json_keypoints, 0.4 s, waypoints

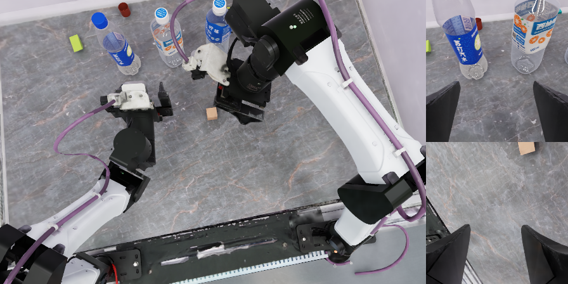R 320 -92 192, -6 38 -92, 94 -29 -18, 60. L 414 130 146, 100 -3 -7, -3 -100 -6, 84. Camera 145 -5 753, 19 -2 -98, -14 -99 0
{"right": {"points": [326.8, -138.0, 302.1, 282.1, -80.1, 198.9, 357.1, -103.5, 184.3]}, "left": {"points": [294.5, 133.5, 153.7, 412.4, 77.9, 142.7, 416.0, 181.7, 149.0]}}

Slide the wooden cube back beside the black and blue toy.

{"right": {"points": [360.8, -46.8, 226.9, 323.7, -35.4, 106.6, 403.3, -41.3, 108.0]}, "left": {"points": [257.9, 246.2, 172.6, 371.8, 181.8, 167.0, 382.6, 286.2, 169.9]}}
